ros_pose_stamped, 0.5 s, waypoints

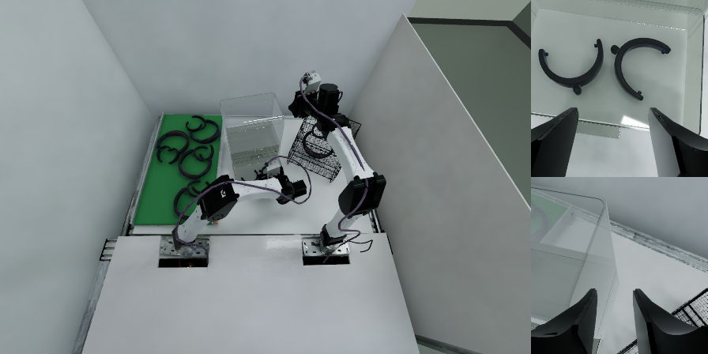R 493 -151 355, 82 48 -29, 49 -87 -5, 30. L 281 -52 106, 83 31 -46, 37 -93 5, 61. Camera -164 1 964, 47 -4 -88, -2 -100 4
right_pose: {position: {x: 0.4930, y: -0.1513, z: 0.3547}, orientation: {x: -0.781, y: -0.190, z: -0.569, w: 0.171}}
right_gripper: {position: 0.0298}
left_pose: {position: {x: 0.2808, y: -0.0521, z: 0.1064}, orientation: {x: -0.836, y: -0.173, z: -0.516, w: 0.079}}
left_gripper: {position: 0.0612}

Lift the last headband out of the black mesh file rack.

right_pose: {position: {x: 0.4480, y: -0.2714, z: 0.2842}, orientation: {x: -0.807, y: 0.057, z: -0.585, w: -0.053}}
right_gripper: {position: 0.0364}
left_pose: {position: {x: 0.3297, y: -0.0432, z: 0.0934}, orientation: {x: -0.861, y: -0.263, z: -0.407, w: 0.152}}
left_gripper: {position: 0.0302}
